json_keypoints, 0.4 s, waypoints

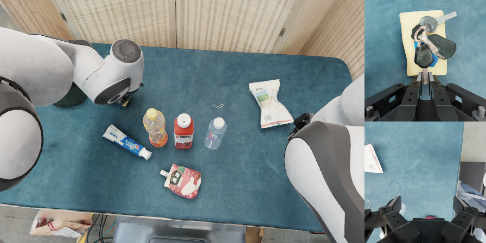R 327 -251 279, 0 0 -100, -100 -3 0, 85. L 589 243 55, 18 22 -96, 93 -36 9, 9. Camera 150 2 813, 42 3 -91, 9 -100 0
{"right": {"points": [327.1, -251.9, 398.7, 379.8, -249.9, 278.8, 275.0, -253.0, 278.5]}, "left": {"points": [567.6, 215.8, 170.0, 602.5, 237.3, 56.3, 575.3, 247.7, 53.7]}}

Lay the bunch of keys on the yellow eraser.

{"right": {"points": [327.2, -251.8, 398.8, 380.1, -249.9, 279.0, 275.2, -253.0, 278.6]}, "left": {"points": [566.6, 218.6, 168.2, 597.2, 242.0, 54.1, 578.5, 249.2, 52.4]}}
